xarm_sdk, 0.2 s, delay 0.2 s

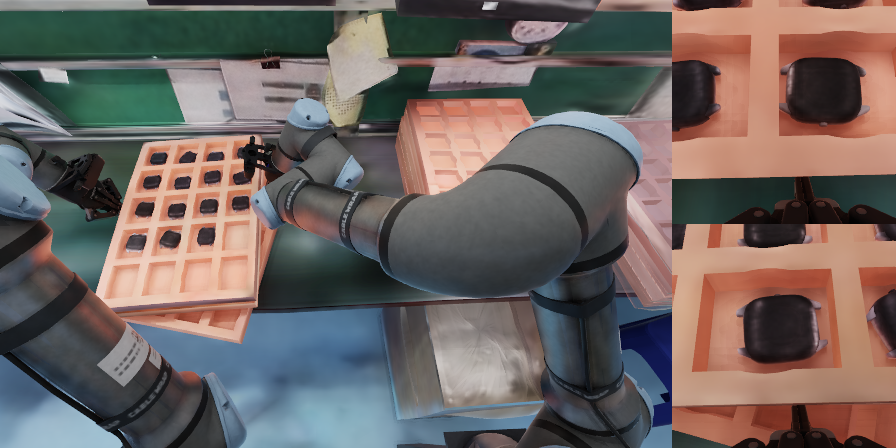R 601 153 70, -3 42 -91, 100 4 -1, 0. L 589 515 59, 1 -44 -90, -100 -5 1, 0. Camera 82 -2 768, 54 -3 -84, -4 -100 2
right.set_servo_cartesian([600.9, 152.6, 70.3, -179.2, -25.1, 92.0])
right.set_gripper_position(0)
left.set_servo_cartesian([589.4, 515.2, 58.7, 179.5, -25.9, -87.1])
left.set_gripper_position(0)

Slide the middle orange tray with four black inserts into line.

right.set_servo_cartesian([569.1, 144.0, 78.3, -179.8, -26.0, 86.6])
left.set_servo_cartesian([596.9, 497.7, 64.1, 179.8, -26.1, -93.4])
left.set_gripper_position(3)
